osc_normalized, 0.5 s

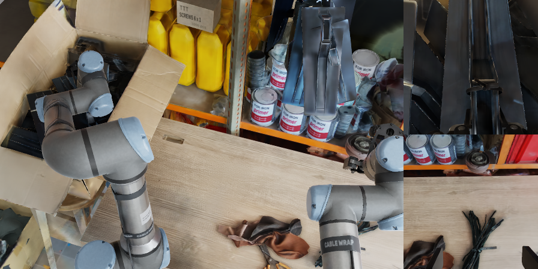R 380 -358 425, 48 1 -88, 1 -100 0, 87. L 531 601 196, 15 31 -94, 77 -63 -8, 28. Camera -498 -182 1513, 61 21 -77, 32 -95 0

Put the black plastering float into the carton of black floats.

[0.000, 0.000, 0.000, 0.000, 0.000, 0.000, -1.00, -0.001, -0.003, 0.015, 0.000, 0.000, 0.000, -0.58]
